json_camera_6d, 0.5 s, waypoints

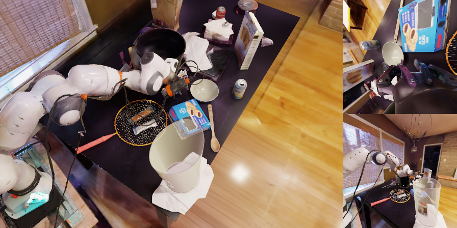R 65 -130 1308, 50 32 80, -82 49 31, 44. Camera 1174, 0 -53 -85
{"arm": {"position": [0.065, -0.130, 1.308], "rotation": [0.291, 0.811, -0.507, -0.817, 0.487, 0.310], "gripper": 0.044}}

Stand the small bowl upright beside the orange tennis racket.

{"arm": {"position": [0.105, -0.125, 1.365], "rotation": [0.332, 0.797, -0.505, -0.790, 0.527, 0.313], "gripper": 0.045}}
